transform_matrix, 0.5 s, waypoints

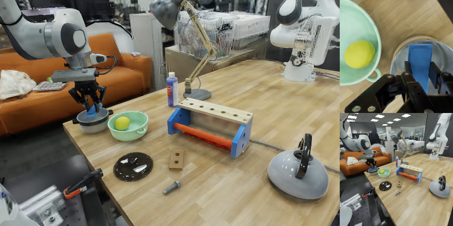R 274 423 97, 1 -1 -100, -84 54 -1, 31. Camera 175 -340 446, 44 76 -48, 85 -52 -5
matrix: -0.538 -0.843 0.007 0.274 -0.843 0.538 -0.009 0.423 0.004 -0.010 -1.000 0.097; gripper: 0.031

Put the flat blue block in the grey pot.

matrix: -0.540 -0.841 0.003 0.266 -0.841 0.540 -0.007 0.442 0.004 -0.006 -1.000 0.090; gripper: 0.000
